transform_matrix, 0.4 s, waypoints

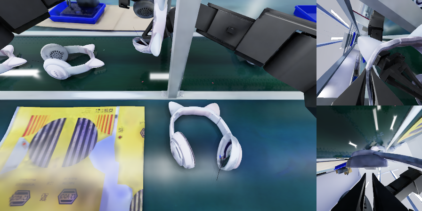R 677 69 131, 9 88 -46, -90 27 35, 14. L 678 38 254, -16 -98 -13, -37 18 -91, 10. Base. Camera 219 26 388, 51 -1 -86, -1 -100 0
right matrix: -0.431 -0.898 0.088 0.677 -0.383 0.270 0.883 0.069 -0.817 0.347 -0.461 0.131; gripper: 0.014
left matrix: -0.914 -0.370 -0.165 0.678 0.103 0.181 -0.978 0.038 0.392 -0.911 -0.127 0.254; gripper: 0.010
base: 0.000 0.000 0.000

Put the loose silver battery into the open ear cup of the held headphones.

right matrix: -0.425 -0.900 0.098 0.682 -0.382 0.276 0.882 0.065 -0.821 0.337 -0.461 0.128
left matrix: -0.913 -0.374 -0.164 0.678 0.103 0.177 -0.979 0.037 0.395 -0.910 -0.123 0.252; gripper: 0.000
